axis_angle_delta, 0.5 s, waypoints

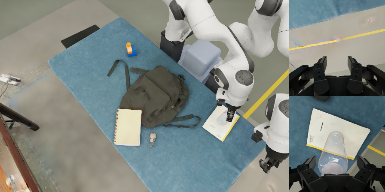R 300 447 147, -10 19 -98, -89 -46 0, 85. L 455 703 284, 12 46 -88, -96 27 1, 44. Camera 907 426 1093, -30 -35 -89, -75 66 0

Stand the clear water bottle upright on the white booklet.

right position: 0.7 -2.1 6.0; rotation: -0.89 -0.24 -0.39 0.4; gripper: 8.5
left position: 0.0 0.0 0.0; gripper: 4.4
